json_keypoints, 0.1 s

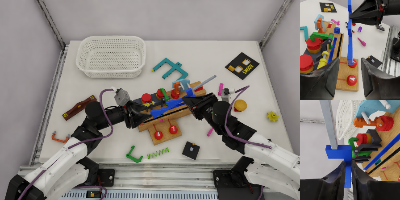R 260 -86 209, 88 40 -27, -12 -35 -93, 12. L 201 72 220, 40 -92 -1, -89 -40 21, 40. Camera -182 46 958, 50 1 -86, 1 -100 -1
{"right": {"points": [154.6, -134.8, 240.6, 261.7, -80.9, 223.6, 257.7, -92.1, 193.6]}, "left": {"points": [152.3, 182.0, 220.3, 174.1, 60.4, 225.8, 227.4, 84.0, 213.4]}}

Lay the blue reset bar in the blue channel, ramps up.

{"right": {"points": [154.8, -135.9, 245.9, 262.3, -84.3, 229.0, 260.4, -90.5, 210.0]}, "left": {"points": [152.4, 182.0, 220.2, 174.1, 60.3, 225.7, 227.6, 84.0, 213.3]}}
